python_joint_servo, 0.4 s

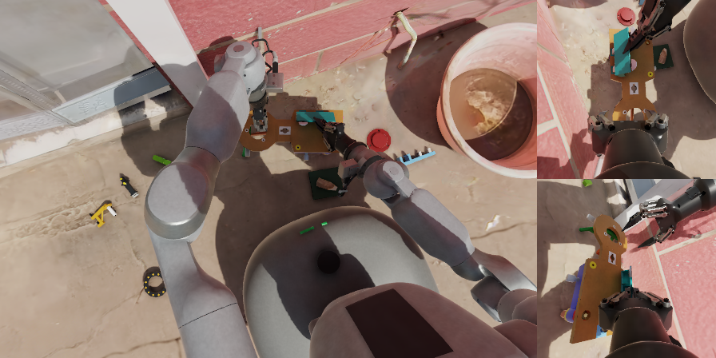R joints -69 71 8 96 -55 -15 -22, 491 -109 164, 77 26 -58, 63 -21 74, 4. L joints -13 -83 80 -39 -20 10 67, 545 31 169, -16 -11 -98, -93 35 11, 86. Camera 312 99 1142, 5 -2 -100, -32 -95 0
right.servo_j([-1.203, 1.243, 0.148, 1.680, -0.956, -0.263, -0.379])
right.gripper.move(0.004)
left.servo_j([-0.225, -1.444, 1.392, -0.683, -0.352, 0.169, 1.175])
left.gripper.move(0.086)

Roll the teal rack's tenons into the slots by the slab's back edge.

right.servo_j([-1.144, 1.216, 0.145, 1.686, -0.871, -0.306, -0.502])
right.gripper.move(0.000)
